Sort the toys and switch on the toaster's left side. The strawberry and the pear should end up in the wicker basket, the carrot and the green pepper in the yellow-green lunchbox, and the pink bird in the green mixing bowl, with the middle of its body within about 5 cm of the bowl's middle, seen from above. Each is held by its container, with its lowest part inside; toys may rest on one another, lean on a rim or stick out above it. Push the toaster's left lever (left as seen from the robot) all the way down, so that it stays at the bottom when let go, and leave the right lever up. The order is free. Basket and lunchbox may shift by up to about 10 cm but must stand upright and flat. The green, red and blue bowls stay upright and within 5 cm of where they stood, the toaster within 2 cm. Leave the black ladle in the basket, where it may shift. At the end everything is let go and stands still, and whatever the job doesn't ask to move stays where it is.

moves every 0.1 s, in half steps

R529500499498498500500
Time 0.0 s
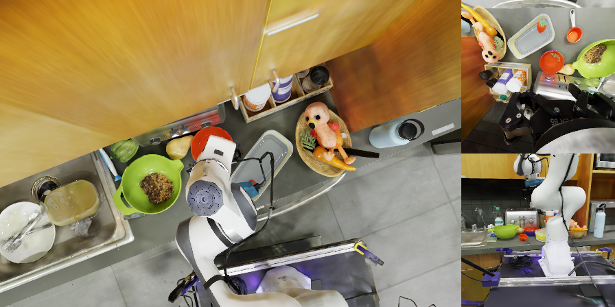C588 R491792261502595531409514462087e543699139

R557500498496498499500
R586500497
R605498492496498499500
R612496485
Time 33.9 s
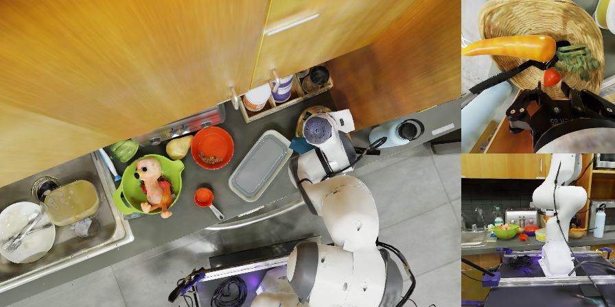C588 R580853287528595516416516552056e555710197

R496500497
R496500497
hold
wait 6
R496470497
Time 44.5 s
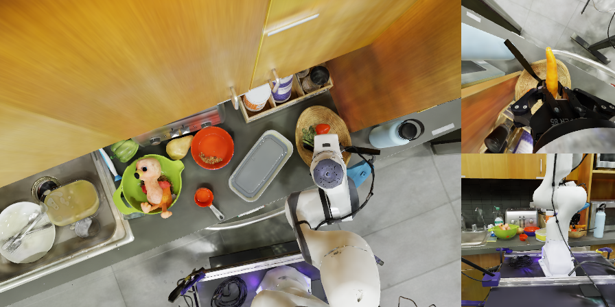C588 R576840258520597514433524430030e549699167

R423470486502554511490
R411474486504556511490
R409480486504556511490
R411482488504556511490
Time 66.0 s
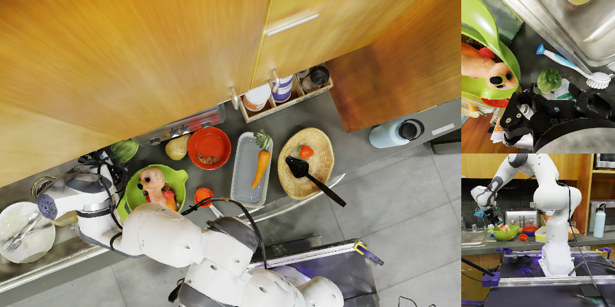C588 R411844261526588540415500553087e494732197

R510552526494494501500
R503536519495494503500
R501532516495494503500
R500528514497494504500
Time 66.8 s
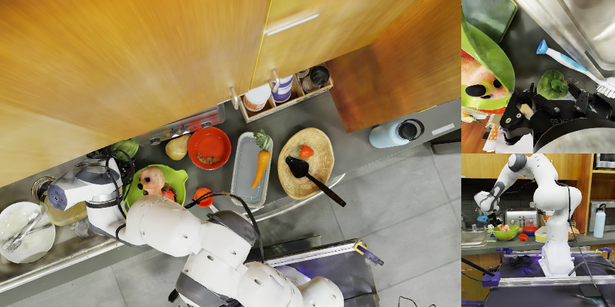C588 R413853265526588539415502553087e493736200

R500520510497496504500
R500520512497496504500
R500522512497496504500
R498518510497496504500
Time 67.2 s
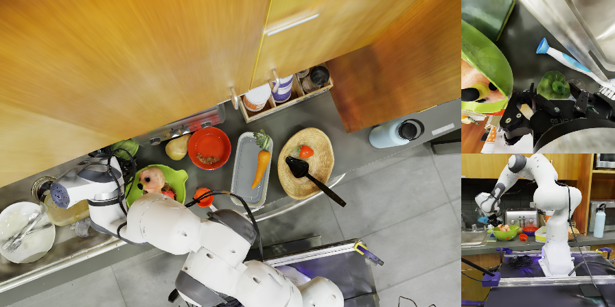C588 R414856266526588539415502553087e493738201

R497512508497496504500
R495508505497496504500
R495504503497496506500
R495502503497496506500
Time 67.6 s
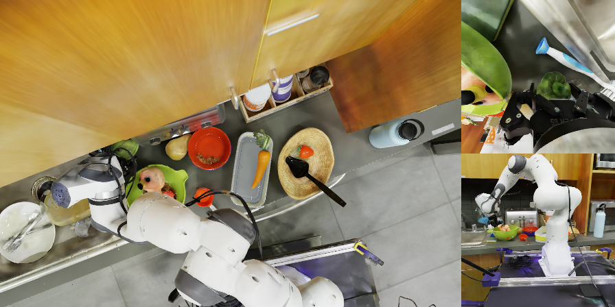C588 R414857267526588539415502552087e493738201

R495502503497496504500
hold
hold
hold
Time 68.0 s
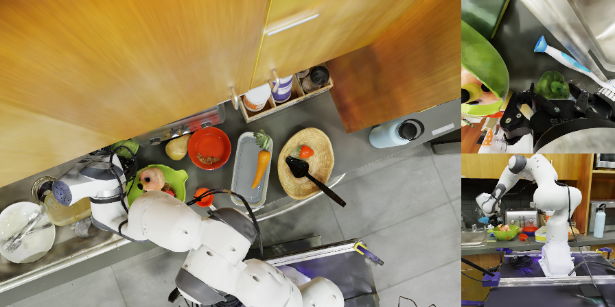C588 R414857268524589539414501551087e493738202

R501502494498500502460
R501502494498500500460
R503500494498500500460
R505502495498500500460
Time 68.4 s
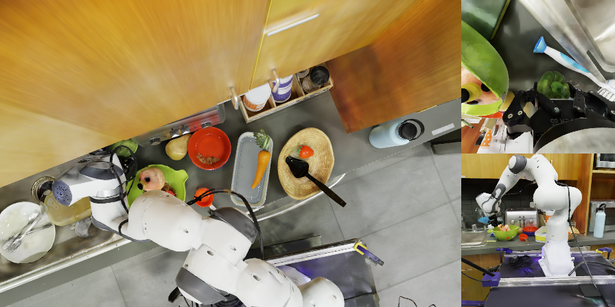C588 R413857268523589539414501551073e493738202

R505502495498502500460
R505502495498502500460
R505502495
R505502495
R505502495
R505502495
R505502495
R505502497
R505502495
R505502497
R505502497
R505502497
R505502497
R505502497
R502488488
R499476482
R495460473
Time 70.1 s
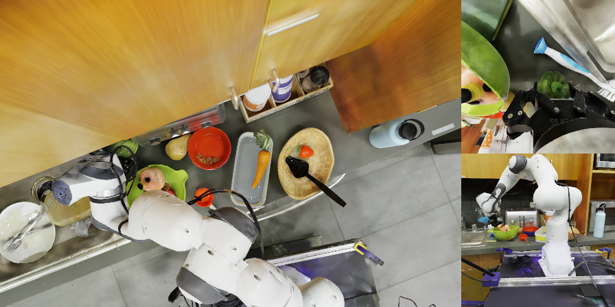C588 R413857267524590537414501552073e493738202

R491442470
R489416470
R489394470
R504378466503486496490
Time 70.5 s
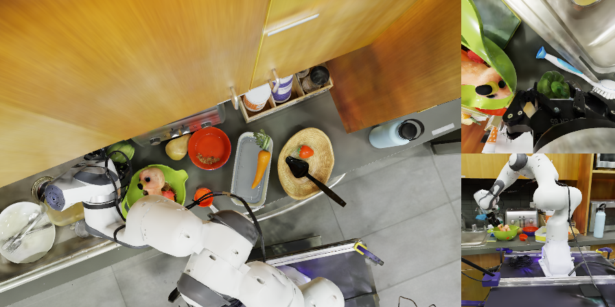C588 R411850262523590536414502552073e495734200

R521370463499474496490
R556376461495462495490
R586384462493456495490
R605406470493456495490
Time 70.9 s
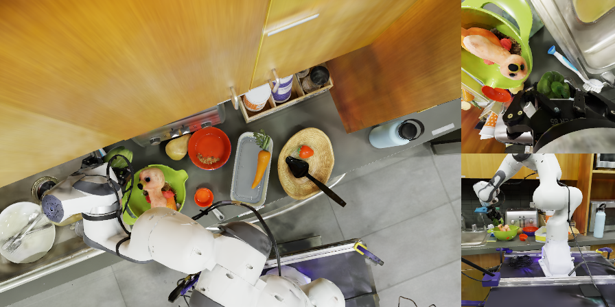C588 R415836256520591535407506536073e503723194

R612424475494458497490
R610438477494462497490
R606444476494462497490
R602446475496462499490
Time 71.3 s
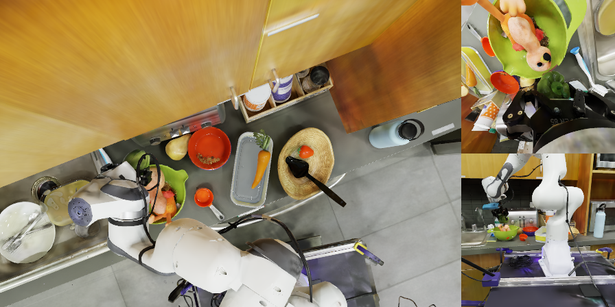C588 R431830253516593533402511517073e515711187

R593444478496462499490
R593444480496462499490
R593444482498462500490
R584446486498464500490
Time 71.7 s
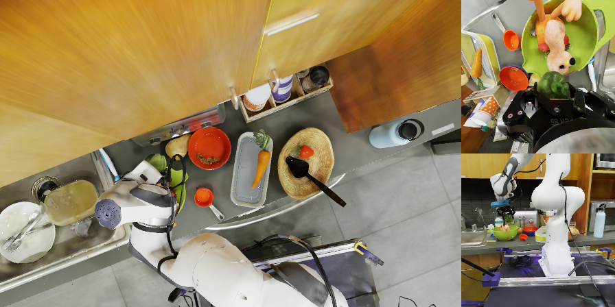C588 R445827249512595529401513498073e524704177

R586448487500464500490
R586450487500462500490
R583450488500464502490
R587452491500466502490
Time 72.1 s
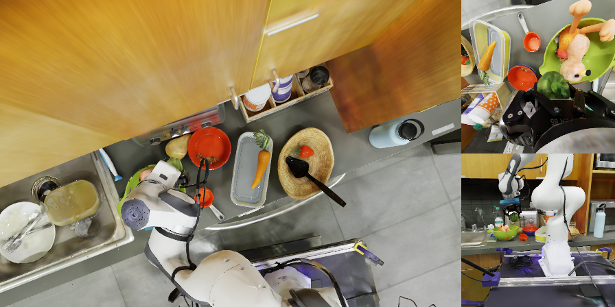C588 R458825246508596525403514480073e530700166

R590454494501468504490
R592454494501468504490
R570458496503474505490
R568460496503476507490
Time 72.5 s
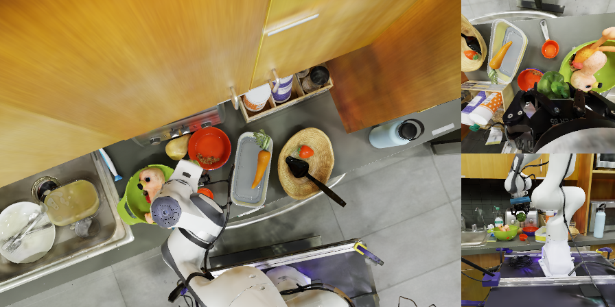C588 R472824244506597522407513467073e536698156

R566462493503474507490
R573464491501470506490
R556464494503476507490
R558464492503476507490
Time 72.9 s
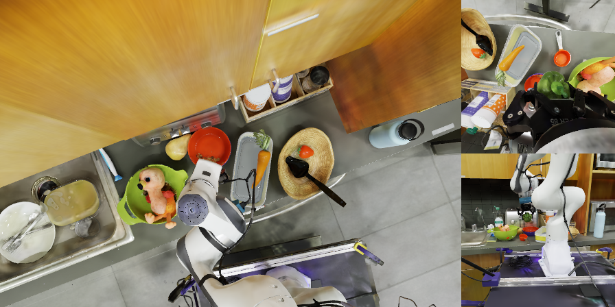C588 R485824242503598518411511456073e541698149

R558466492503474509490
R568468492501470508490
R554468495503474509490
R556472494501474508490
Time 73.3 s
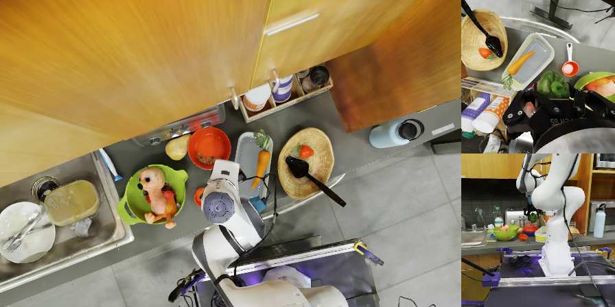C588 R497825241501599515417509446073e546698144

R556478492501472508490
R565482489499470508490
R548480494501476508490
R546492494499472508490
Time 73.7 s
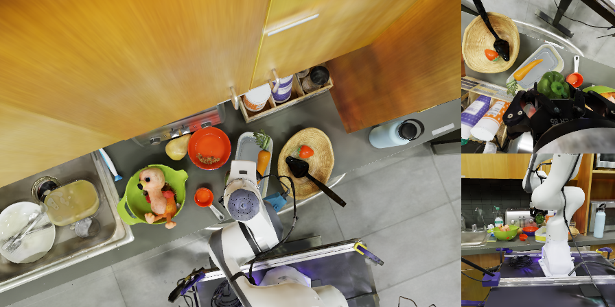C588 R508827239498599511424506436073e551698141

R543506495497466508490
R541514497497464508490
R528534503495464507490
R513550508495462507490
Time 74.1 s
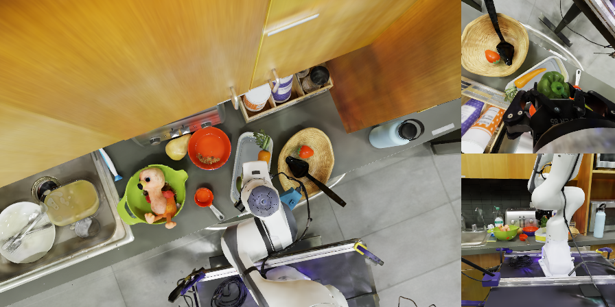C588 R516832235495600506435501424073e553699143

R500552514497466506490
R490560521499478504490
R485558526502486502490
R485554530502492502490
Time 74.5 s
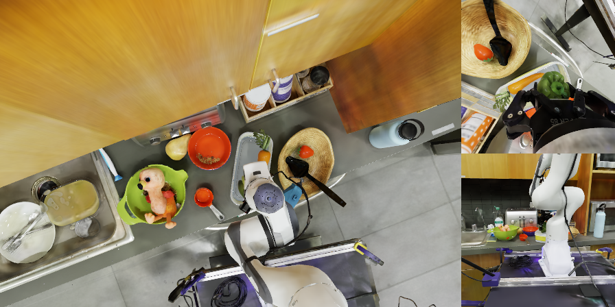C588 R518842234493600502443498418073e551698151

R485542530504494503490
R487532530
R486522532504496501490
R486516532506496501490
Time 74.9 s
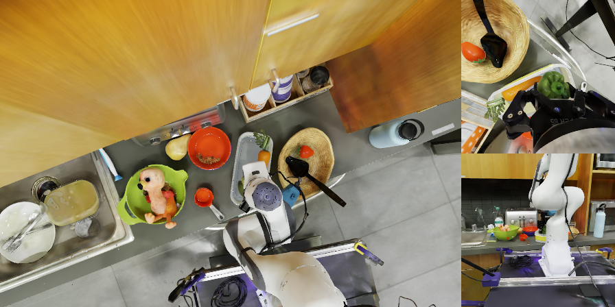C588 R518849233494600501444498417073e547698160

R484510532506496503490
R484510534506498503490
R486510532506496503490
R486510532506496501490
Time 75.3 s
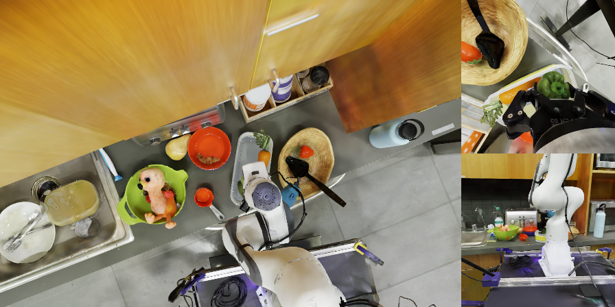C588 R517851233493600502444497418073e545698163

R488506532506496501490
R486500532506496501490
R486496534506498503490
R486492534506496503490
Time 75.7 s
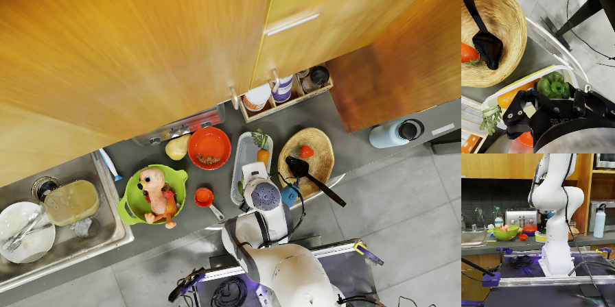C588 R517853233494600501443497418073e544698165

R486490534506496503490
R486490534506496501515
R488490532504498501515
R492494525502498500515
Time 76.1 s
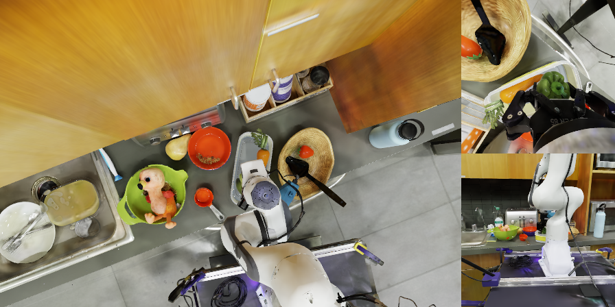C588 R516852236492600504444499417081e544698166

R495498515502498500512
R499502504
R502504498
R503502496
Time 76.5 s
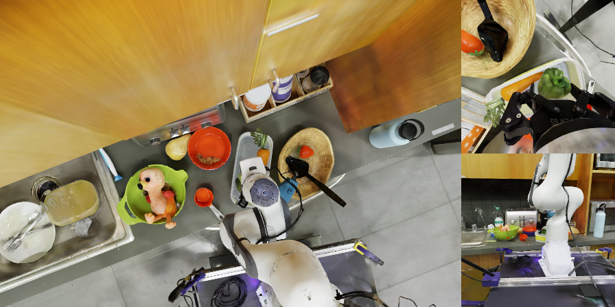C588 R516852238493600504445499416087e543698167

hold
hold
hold
hold
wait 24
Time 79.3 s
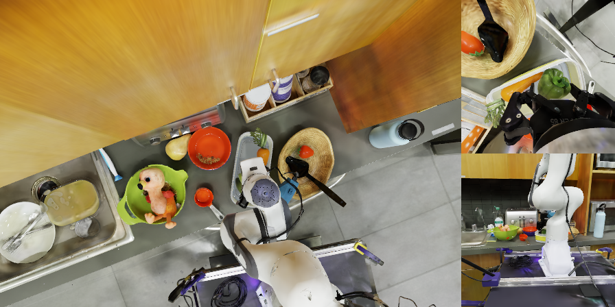C588 R516852238492600504445499416087e544698167

hold
hold
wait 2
R500470498
R500440498
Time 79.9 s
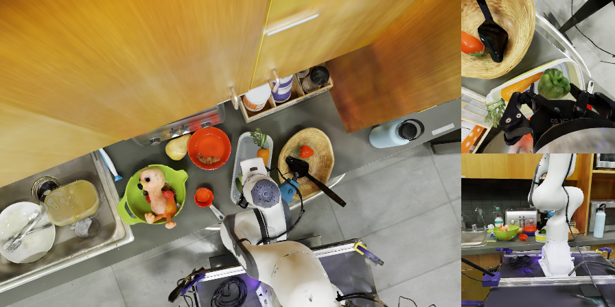C588 R516851237492600504445499416087e545698164

R498412498502512500500
R496392501506526499500
R481394507513540498500
R468404509515546497500
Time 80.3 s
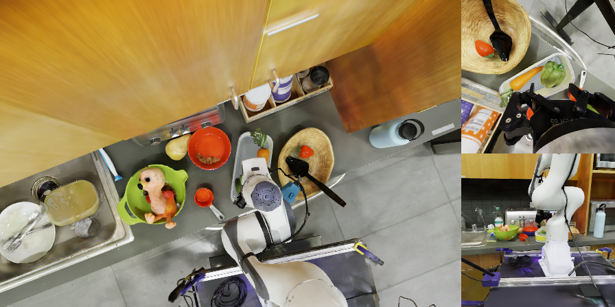C588 R514837239491599508436501424087e550698151

R447428511515548497500
R434446515513548496500
R445468515509538495500
R437476521507536495500
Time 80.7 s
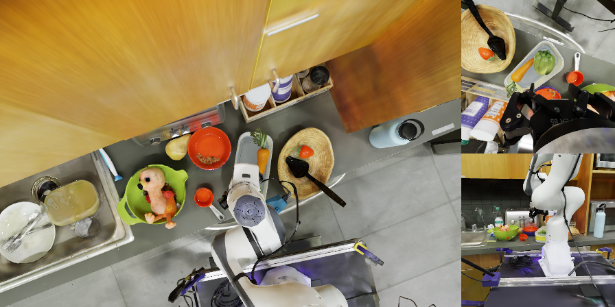C588 R505829239494598516421505439087e550698142

R429478532509536495500
R426480538509534495500
R415488542509536495500
R407498544507538497500
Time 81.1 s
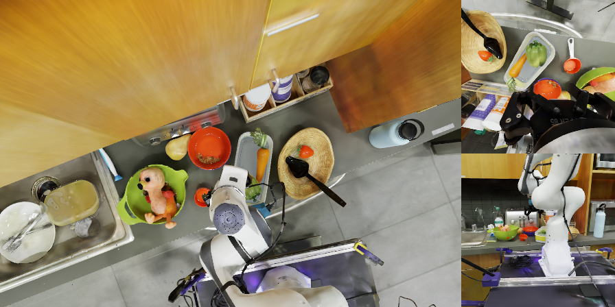C588 R496824241497597524411509455087e547698141

R415506542505534497500
R407516544504536499500
R401522545504538499500
R407524542502532498500
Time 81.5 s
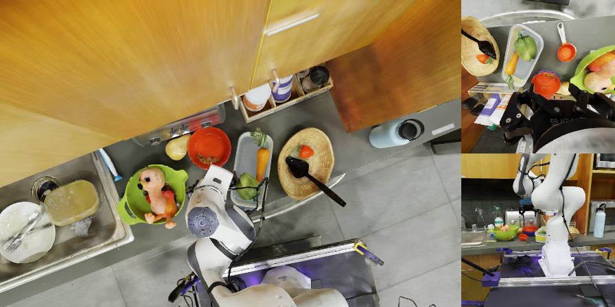C588 R486823245503596529405512472087e541698145

R399530541502534500500
R393534542504538501500
R402534539504534503500
R394540538502532502500
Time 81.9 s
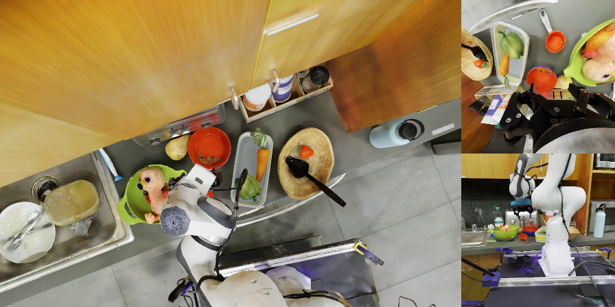C588 R476825249509594533401513489087e535698155

R389546539501532504500
R389548541502532502500
R381554542503534505500
R383560540503534505500
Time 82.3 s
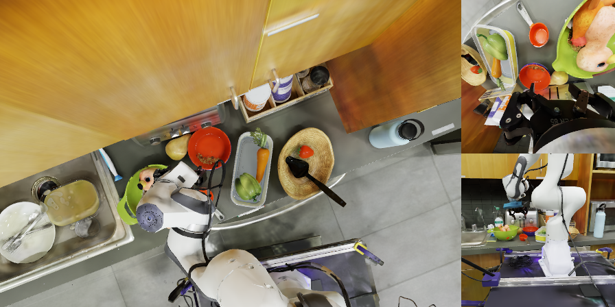C588 R466828253514592536401513505087e531700168

R386560537503532505500
R404556528501524504500
R419554524501526504500
R433552525504528503500
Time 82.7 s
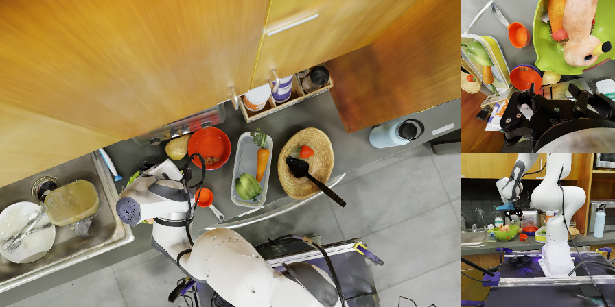C588 R457832256518592535402512519087e526704180

R441550524506530503500
R448546519506524501500
R456548517504516501500
R465548516502510500500
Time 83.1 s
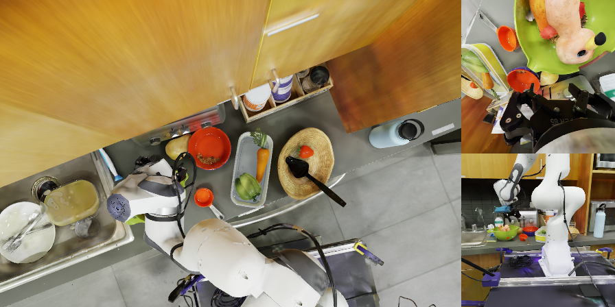C588 R454835258521591536405511529087e523707185

R471548515502508502500
R473548516502508502500
R473548514502506502500
R471546513
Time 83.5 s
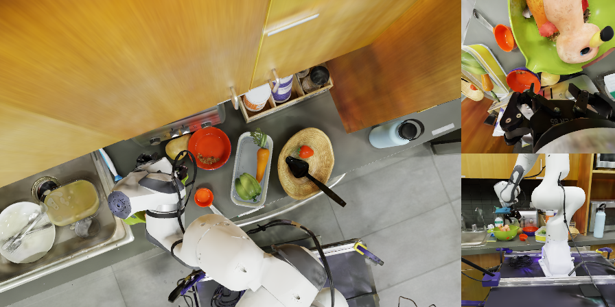C588 R455837259522591536406511531087e523708187

R468542511
R466538508
R464534506
R464534506
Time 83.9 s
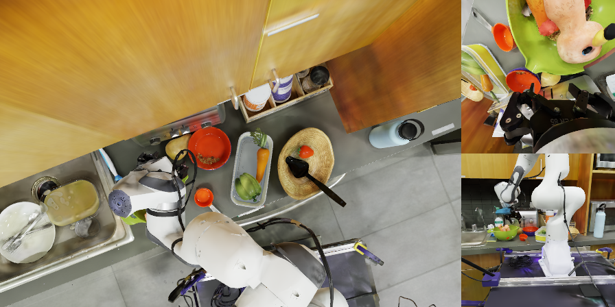C588 R455838260523590536406511532087e522709188

R465532504
R469534503
R480532498
R490526498
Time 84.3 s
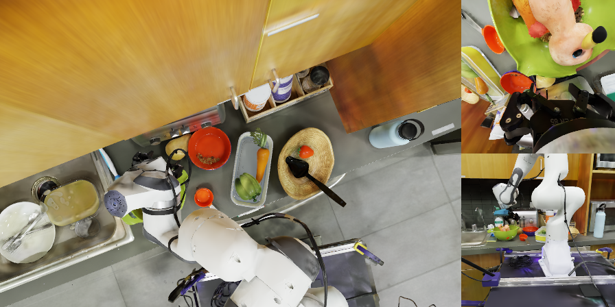C588 R450841260522591537406509532087e520711191

R500516498
R504504499
R504496499
R504492499
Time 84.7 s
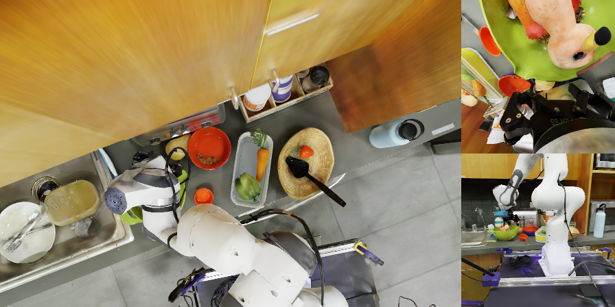C588 R450843261522591535406510533087e519712193

R504490499
R505492497
R505492497
R505492497
R505492497
R505492497
R505494497
R505498495
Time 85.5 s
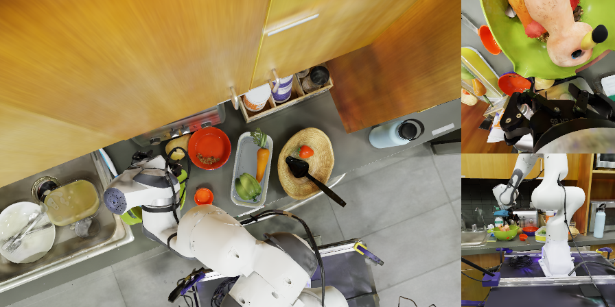C588 R450842261521591536406509533087e519712192

R505500493
R507502493
R505502495
R504500499
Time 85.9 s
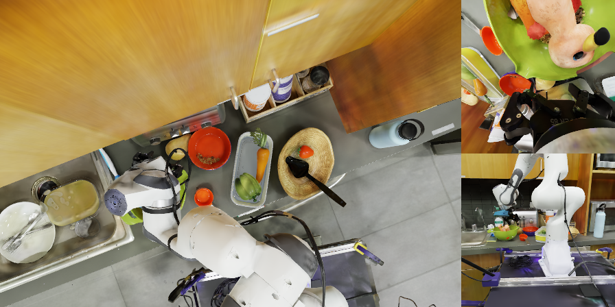C588 R451842260522591536406510532087e520711192

R502500500
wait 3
R506518509498504500494
R513536517496504497494
R517552521496504497494
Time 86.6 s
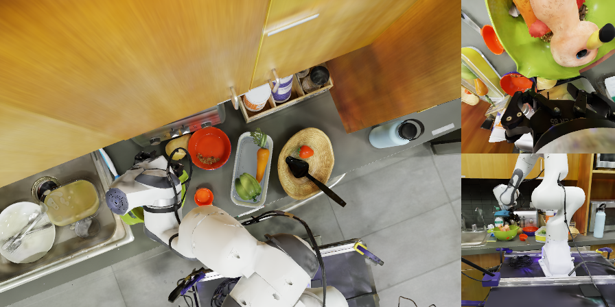C588 R452843261523591536406510533082e520712192

R514566525
R504560521
R498562520
R495556519
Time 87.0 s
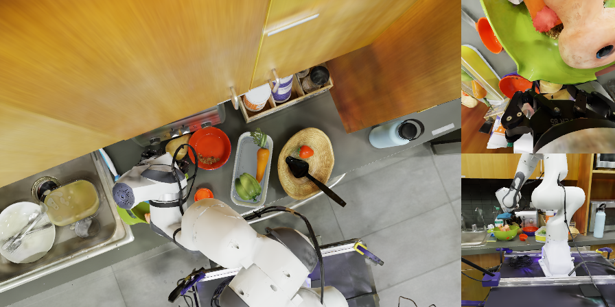C588 R456849263524591535406512533081e519714195

R492552523
R490546521
R488542522
R486540522
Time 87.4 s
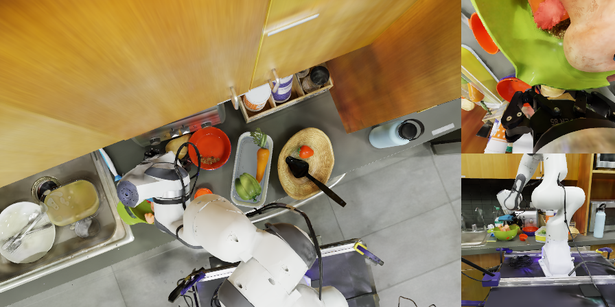C588 R457852263524591534406512533081e519715197

R484540524
R484540524
R486542524
R486540522
